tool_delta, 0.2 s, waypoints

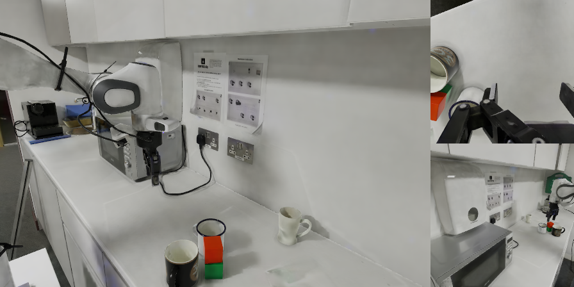R -185 360 727, 2 100 2, -42 -1 91, 76. Camera 578, 1 31 95, 100 -2 0

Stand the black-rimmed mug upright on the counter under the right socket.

R389442577504492529479
